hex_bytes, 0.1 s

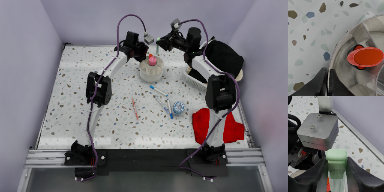R 101 705 716, -85 5 53, 53 4 85, 22. L 25 850 724, 59 61 52, 66 0 -75, 3. Camera 945, 2 88 47, 100 -3 0

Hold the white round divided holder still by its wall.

8117ED7CF80D812815FFF800800800800800800FFF
